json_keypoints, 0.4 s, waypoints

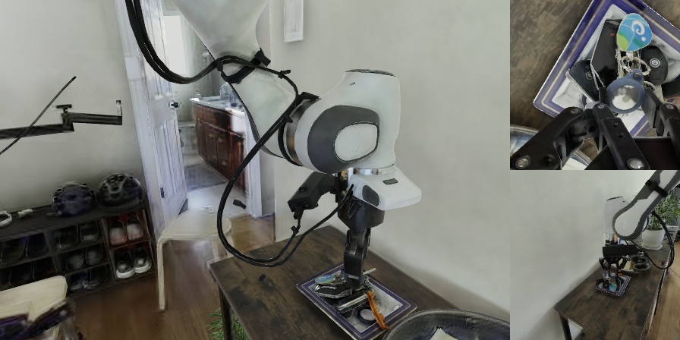R 633 -32 72, 0 1 -100, 79 62 1, 37. Camera 291 -365 433, 40 86 -33, 90 -44 -5
{"arm": {"points": [632.6, -32.8, 191.6, 610.5, -49.6, 71.4, 655.2, -14.6, 71.8]}}

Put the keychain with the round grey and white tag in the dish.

{"arm": {"points": [632.6, -32.8, 191.6, 605.7, -53.7, 71.4, 660.1, -10.3, 71.8]}}
